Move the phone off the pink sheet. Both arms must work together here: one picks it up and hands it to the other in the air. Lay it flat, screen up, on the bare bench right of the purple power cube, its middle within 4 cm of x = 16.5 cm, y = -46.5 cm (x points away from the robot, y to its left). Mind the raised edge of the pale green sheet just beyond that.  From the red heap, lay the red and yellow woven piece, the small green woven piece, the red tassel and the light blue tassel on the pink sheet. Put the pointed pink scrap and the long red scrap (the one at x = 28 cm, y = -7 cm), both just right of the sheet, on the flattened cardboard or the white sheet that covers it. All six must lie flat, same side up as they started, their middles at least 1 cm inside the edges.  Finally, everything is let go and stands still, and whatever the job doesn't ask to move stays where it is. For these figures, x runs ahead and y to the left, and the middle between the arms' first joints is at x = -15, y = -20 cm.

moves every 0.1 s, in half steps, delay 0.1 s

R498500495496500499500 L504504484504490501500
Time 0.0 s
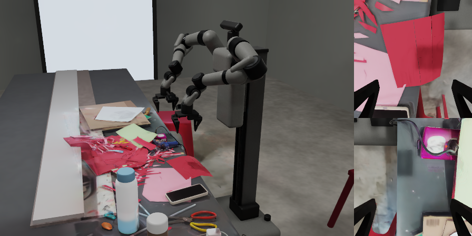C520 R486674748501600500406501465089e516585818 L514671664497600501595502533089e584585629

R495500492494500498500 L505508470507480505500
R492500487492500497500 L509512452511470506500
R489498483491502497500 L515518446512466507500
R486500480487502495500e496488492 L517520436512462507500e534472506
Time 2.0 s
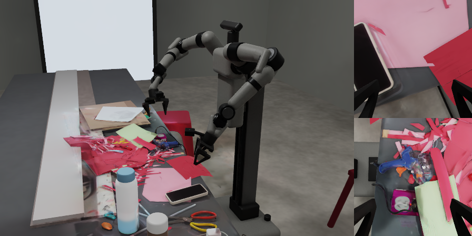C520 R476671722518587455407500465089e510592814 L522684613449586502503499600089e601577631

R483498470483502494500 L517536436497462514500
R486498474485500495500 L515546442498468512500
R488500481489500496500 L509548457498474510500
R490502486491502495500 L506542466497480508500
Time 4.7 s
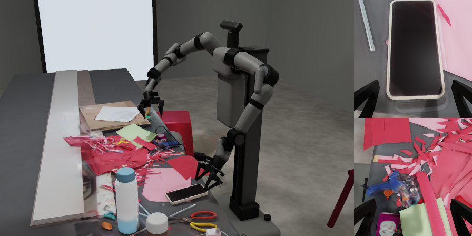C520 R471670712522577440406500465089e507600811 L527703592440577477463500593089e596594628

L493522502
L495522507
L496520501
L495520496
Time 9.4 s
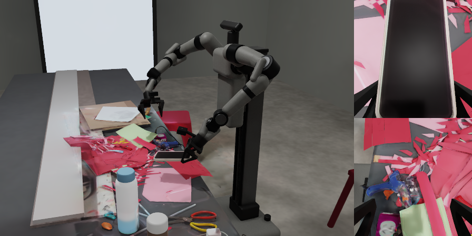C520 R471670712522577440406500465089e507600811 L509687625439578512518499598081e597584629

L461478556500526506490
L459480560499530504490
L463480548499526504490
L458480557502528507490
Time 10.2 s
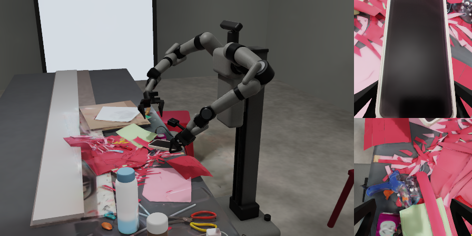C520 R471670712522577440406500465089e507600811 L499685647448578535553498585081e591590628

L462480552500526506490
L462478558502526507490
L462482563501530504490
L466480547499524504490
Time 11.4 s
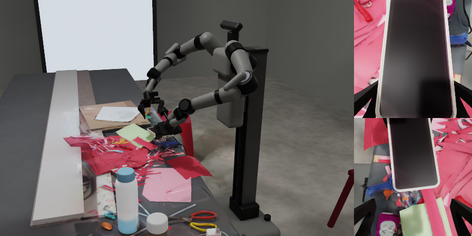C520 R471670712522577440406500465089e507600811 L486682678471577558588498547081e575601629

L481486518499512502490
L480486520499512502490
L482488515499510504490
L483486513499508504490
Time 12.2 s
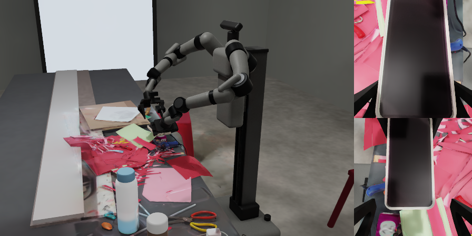C520 R471670712522577440406500465089e507600811 L483682684478577560593497537081e570603631

L486486510499506504490
L488488504
L489488500
L494492498
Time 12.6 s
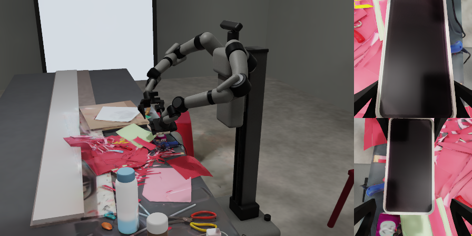C520 R471670712522577440406500465089e507600811 L482681686479577561594498535081e569604631

L494490500
L494490500
L494492498
L496496499
L497496501
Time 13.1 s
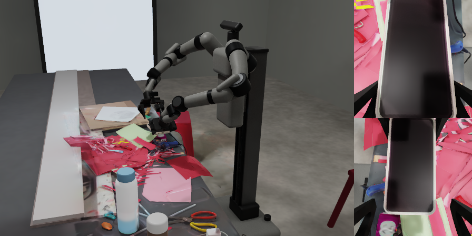C520 R471670712522577440406500465089e507600811 L481680685479577560594498534081e569603631

L497498501
hold
R503518497498502499500
R508532496498504499500
R507530498
R505522493
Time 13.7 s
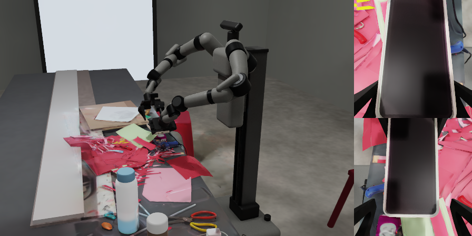C520 R472673712522576439406500467089e507601811 L481680685479577560594499534081e569603631

R503522491499502502500
R508526490
R506520494
R502516494
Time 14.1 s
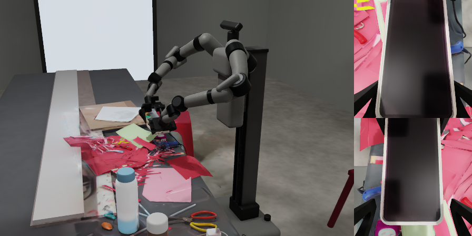C520 R472677710521576439405500467089e507604810 L481680686479577561594499534081e569603631

R500514494
R503514492
R505514493
R503514492
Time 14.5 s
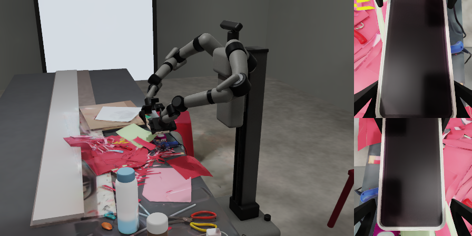C520 R472679710521576439405500468089e507606809 L481680686479577561594499534081e569603631

R502514494
R501512496
R503508497
R503504497
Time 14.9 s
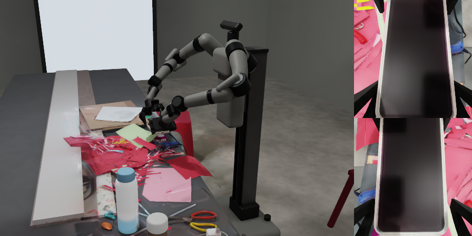C520 R473680709521576439405500468089e506607809 L481680686479577561594499534081e569603631

hold
hold
hold
hold
hold
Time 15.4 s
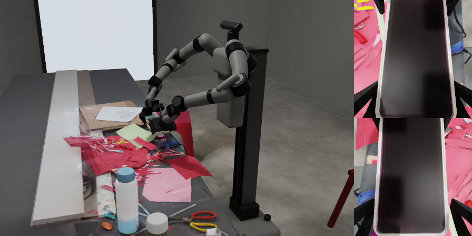C520 R473681709521576439405500468089e506607808 L481680686479577561594499534081e569603631

hold
R502500501502500501460
R504500501502500501460
R501500503500500500460
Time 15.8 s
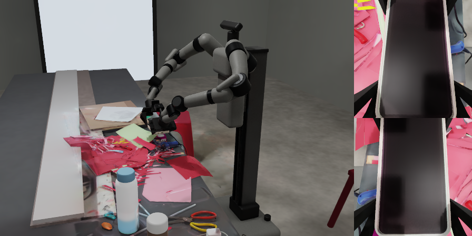C520 R473681709521576439405500468081e506607808 L481680685479577560594499534081e569603631

R501500503500500500460
R502500501500500500460
hold
L500500500500500500514
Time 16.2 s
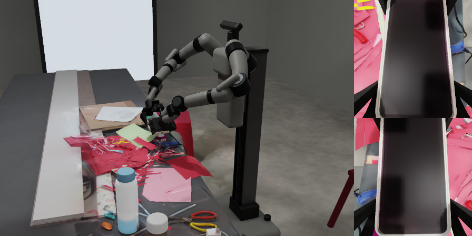C520 R473681709521576439405500468081e506607808 L481680685479577560594499534081e569603631

L500500500500500500509
L500500500500500500509
R500496500
R498494499
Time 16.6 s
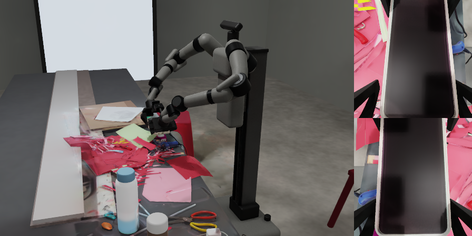C520 R474682709521576439405500468081e507607808 L480680685478577560594500534088e569603631

R498496499
hold
L505482491
L508462484
L509438476
L507428469
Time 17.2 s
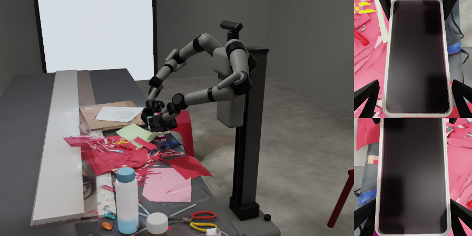C520 R474681709521576439405500468081e507607809 L481675684479577561594500533089e570601630

L506454479
L502484488
L505502498
L506504502
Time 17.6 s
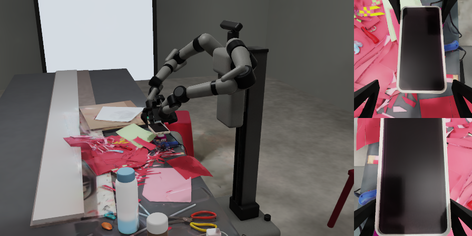C520 R474681709521576439405500468081e507607809 L481667680477577560594502534089e573595629

L504504501
L503504503
L504502501
L504502501
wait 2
R497502525 L501500503502500501460
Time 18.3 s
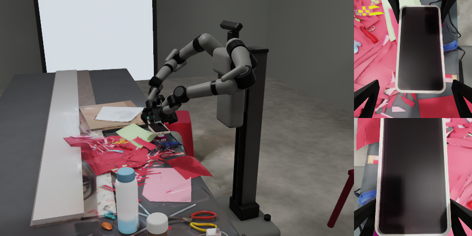C520 R474681709521576439405500468081e507607809 L481667680477577560594501534089e573595629

R496504552 L502500501502500501460
R492506574 L490508505500494500460
R495508579 L479512511502490501472
R497506573 L474514512502486501488
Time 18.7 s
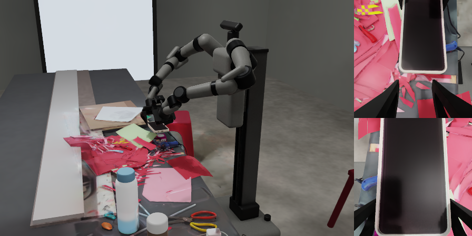C520 R472682719520577439405499468081e510603813 L481668681477577560593500536035e572596630

R495504573 L465520513502482501500
R492504576 L458526510501478503500
R489504577501500498490 L456526516501478503500
R488506581 L455524518501476503500
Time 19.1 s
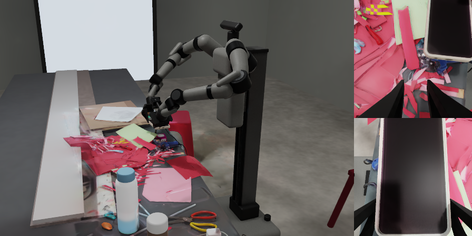C520 R473683732522576439406500466081e514598819 L475673685470576558589499546027e568601631

R488504581 L451524516501476503500
R490504579 L453526517504476501500
R488504579 L454528515504476501500
R488504579500500500490 L454526515501476503500
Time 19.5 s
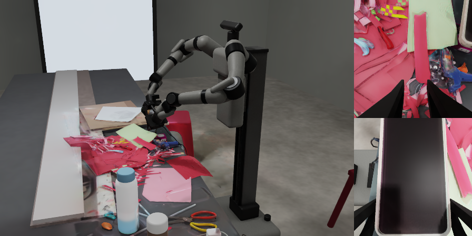C520 R471684747522576439406500466081e518594822 L467677689461575554580499560027e562608634

R489506577 L455526518501476503500
R491514578 L452526521501476503500
R494520576 L448530519501474503500
R496520564 L456526516501476503500
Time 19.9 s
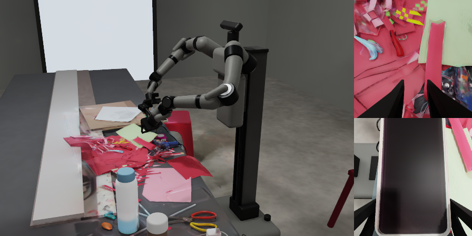C520 R470686761522576439406500465081e520593824 L458683692452574547570500572027e557617639

R497532556 L452530521504474501500
R496544552 L444534520503470503500
R498536540 L460526517502478501500
R507540522 L464530523502480501500
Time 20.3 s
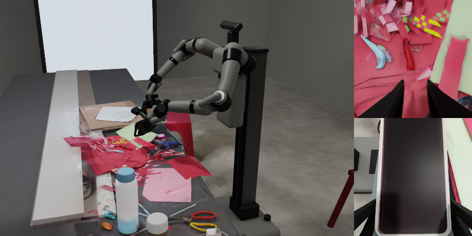C520 R469693773521577440406500467081e520596824 L449688697443572539556500583027e551626647

R504542512 L449536518501474503500
R496536511 L460536511499478502500
R500536511 L467530520501486503500
R501532503 L464528510501486503500
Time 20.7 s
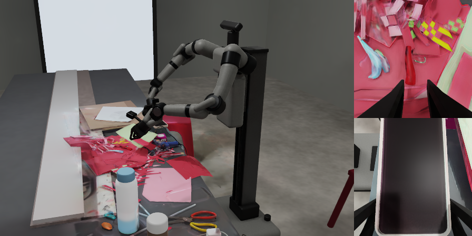C520 R470700776523576440406501466081e519601824 L442695700438572532544498590027e546633655

R499530502 L466534505499484502500
R499520502 L478522507499490502500
R497518503 L481516506499492502500
R495516502 L482514498499492502500e495518526
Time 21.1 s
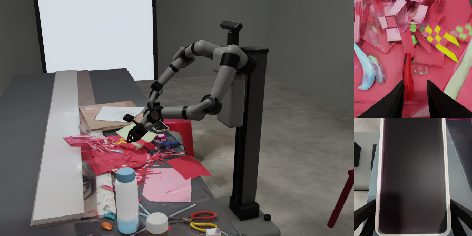C520 R471706776524576440406502466081e519606823 L437700703436572528538498592027e542636662

R495516502 L482516496499492502500e497518525
R496514501 L491518501
R496510501 L494516500498496499500
R494508500 L491512497
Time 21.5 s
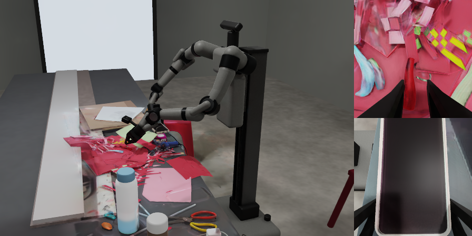C520 R471709777524576440406502466081e518608822 L435703703435572525535499594027e541638666

R493508502 L489508496499496502500
R495508502 L491510497
R497508501 L491510495499496502500
R496504501 L495508496
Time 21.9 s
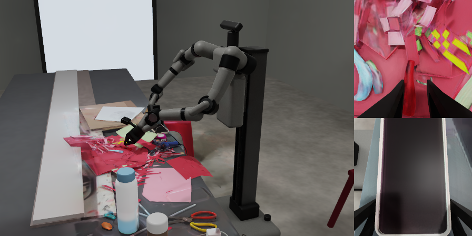C520 R471710777523576440406502466081e518610822 L433704704434571524533499594027e540639668

R493502502 L496504494e504510508
R493498502 L498502493
R493498502 L499504496
R496498501
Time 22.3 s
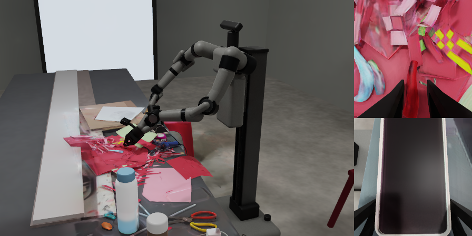C520 R471711777523576440406502466081e518610822 L432705703433571523532499595027e540640670

R496498501
R496500501 L499500496
hold
hold
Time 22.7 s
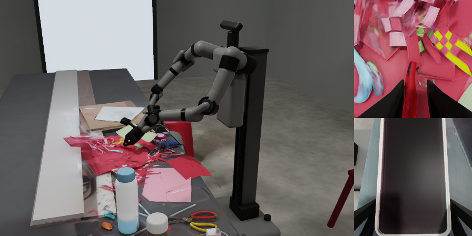C520 R471711777523576439406501466081e518610822 L432705704433571523532499595027e540640670

hold
hold
R500500500500498500514 L498504499
R500500500500498500509 L496508499500502500500
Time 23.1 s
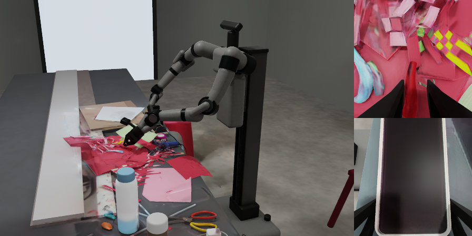C520 R470711777523576439406501466081e518610822 L432705703433571523532499595027e540640670

R499482504500498500509 L492512497500504500500
R500468511 L489512496500506500500
R499452515 L489508496
R496444516 L488500498
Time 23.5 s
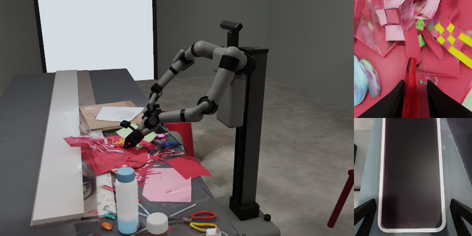C520 R470707778522576439406500466089e519608822 L432709703435572525535499594027e539640671

R497450514 L489498500
R500466511 L492498499
R504474508 L492498497
R507478505 L494498498
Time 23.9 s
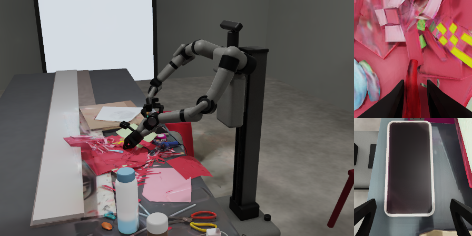C520 R468699779521576439406499466089e519601824 L431710703435572525535499594027e538639672

R505478504 L494498498
R502480505 L494498498
R503484503 L494500498
R505488504 L494498498
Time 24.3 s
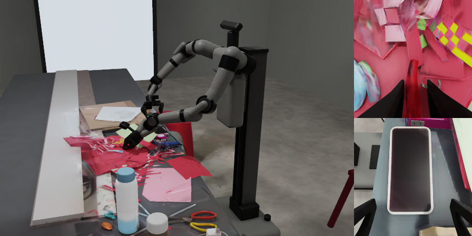C520 R468695780521576439406499466089e520598825 L431710703435572525535499594027e538639672

R506488502 L496498499
R505488504 L496496499
R503488503 L497498497
R503492503 L497498497
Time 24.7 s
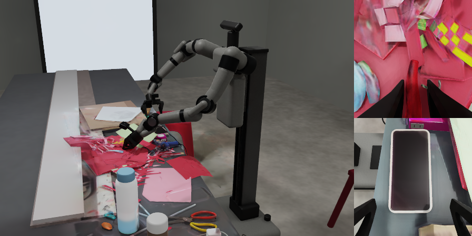C520 R468693780521576439406499466089e520597825 L431710703435571525535499594027e538639673

R506496500 L497498497
R506498500 L497498497
R506498502 L497498497
R504498501
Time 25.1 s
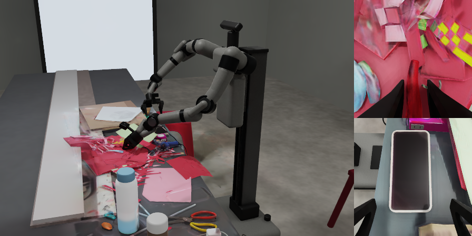C520 R468693780522576439406499465089e521596825 L431711703435571525535499594027e538639673

R504500501
hold
hold
hold
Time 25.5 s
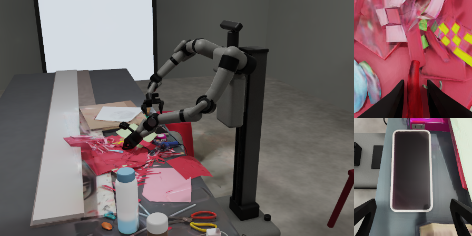C520 R468692780522576439406500465089e521596825 L431710703435571525535499594027e538639673

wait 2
L500500500500502500495
L500502500500500500495
L500500500500500500495
L500500500500500500495
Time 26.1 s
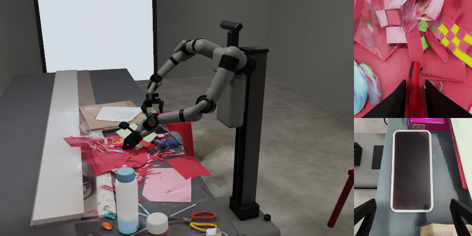C520 R468692780522576439406500465089e521596825 L431710703435571526536499593023e537639673

L500500500500500500495
L500500500500500500495
L500500500500500500495
L500500500500500500495
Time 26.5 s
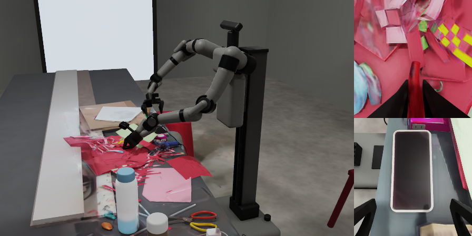C520 R468692780522576439406500465089e521596825 L431710703435571526536499593016e537639673

L500500500500500500495
L500500500500500500495
L500500500500500500495
R500500500500500500463 L510482491500498500495
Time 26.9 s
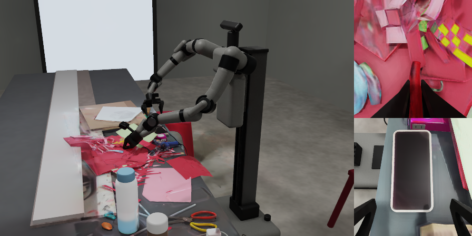C520 R469692780522576439406500465089e521596825 L431710703435571526536499593013e538639672

R500500500500500500463 L517462483500498500508
R500500500500502500476 L524448468
L533454455498496499500
L532458454
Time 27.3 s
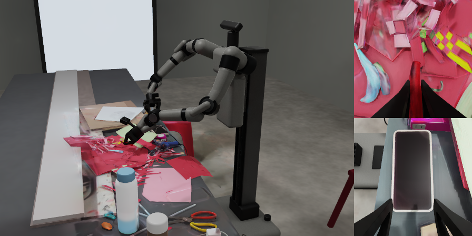C520 R469693780523576439406500465050e521596825 L433701700433570526535499594013e542639666

L533468450
L536476443499498497500
L533480438
R491498490500506500500 L532490435499496497500e541502464
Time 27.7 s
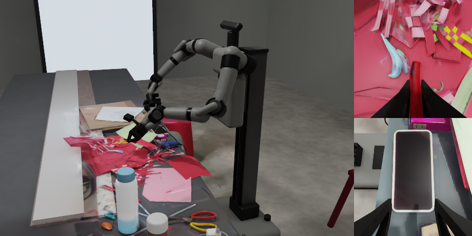C520 R469693780523576439406500465051e521596825 L439695691433570525534499594013e549638656

R482500481500514500500 L532494431e542504466
R480500474500516500500 L533504438501496498500
R476500468501520498500 L540514438
R470500459501526498500 L537508439501498498500
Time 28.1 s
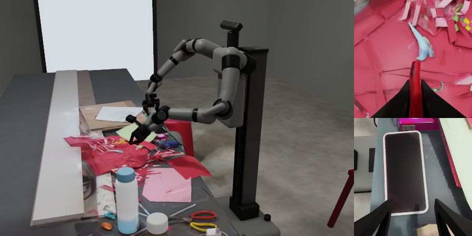C520 R466693778517577439403502475051e521595825 L444693677432570521531500595013e556637649

R468500454498526499500 L531502437
R470500455498524499500 L532504435501496498500
R469502457498526499500 L535506440
R469500457498524499500 L532504441
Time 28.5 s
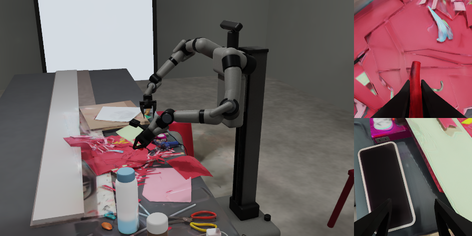C520 R459693771506577437400503493051e520595824 L450693664432571520529501596013e563634643

R470500455498524499500 L533504440502498501500
R468502454498526499500 L535504438503496499500
R471502456498524499500 L534506442
R471502456498526499500 L533504440
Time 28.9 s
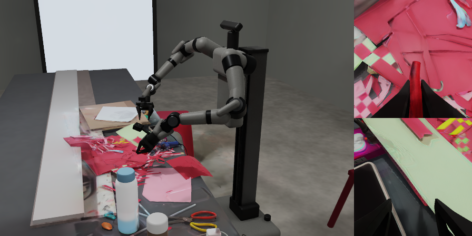C520 R453693763495577436401503512051e518597823 L455693651432571518527501596013e569631638

R469500457498528499500 L533502440502498501500
R471500456498524499500 L533506438
R470500455498524499500 L535508440501496498500
R466500454498526499500 L535506440
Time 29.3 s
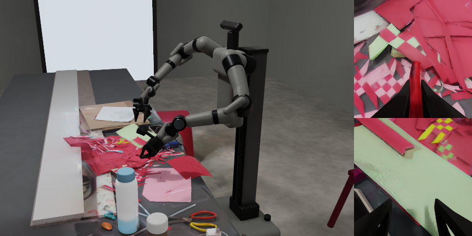C520 R447693756484577438405505530051e515600820 L460693639431570517525501597013e574627634

R470500455498524499500 L533506440
R468496454498524499500 L535510432501496496500
R461494454498526499500 L535508432
R463496455497526501500 L533508438503496499500
